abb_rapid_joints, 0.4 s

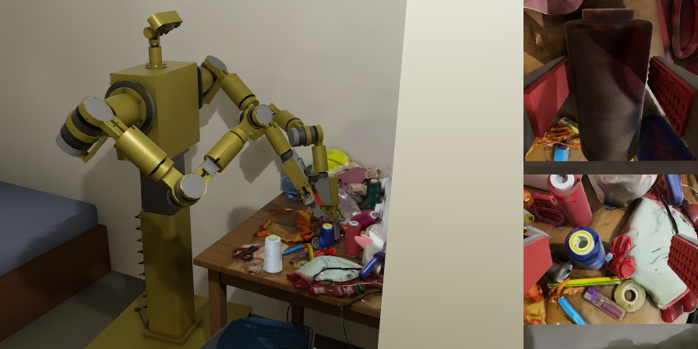R joints -44 100 -147 88 12 -98 -133, 611 -107 181, 50 13 -85, 25 -97 0, 82. L joints -144 -112 149 -39 -33 72 -121, 609 36 28, 20 -19 -96, 91 -33 26, 57. Camera 990 -1676 884, -32 88 -34, 94 34 0
T_ROB_R: MoveAbsJ [-43.7,99.8,-146.5,88.2,12.3,-98.4,-133.0], vmax, fine, tool0;
T_ROB_R: g_MoveTo 82.2;
T_ROB_L: MoveAbsJ [-143.9,-111.5,148.8,-39.1,-33.0,71.5,-121.2], vmax, fine, tool0;
T_ROB_L: g_MoveTo 56.5;

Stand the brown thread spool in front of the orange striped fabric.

T_ROB_R: MoveAbsJ [-43.8,100.0,-146.7,87.6,12.3,-98.3,-133.0], vmax, fine, tool0;
T_ROB_R: g_MoveTo 82.6;
T_ROB_L: g_MoveTo 39.6;
